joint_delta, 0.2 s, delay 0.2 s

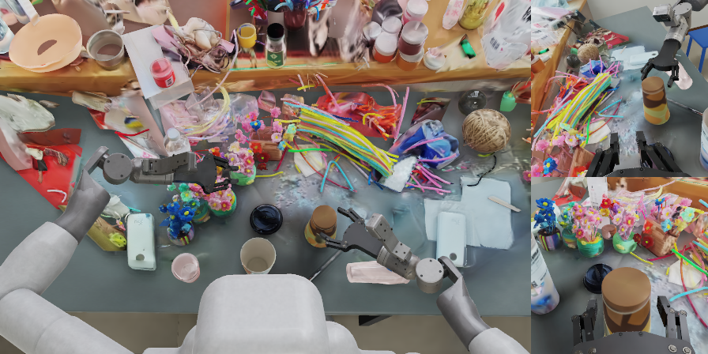R joints -17 58 -24 -102 36 -13 25, 357 -156 135, 56 77 -30, 81 -58 0, 72. L joints -52 57 69 -87 -50 -11 -56, 435 82 259, 8 -95 -30, -98 -2 -17, 22. Camera 21 5 1315, 36 0 -93, 1 -100 0

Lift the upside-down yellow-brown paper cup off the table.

R527476485509486517501501 L500500500500500500500499
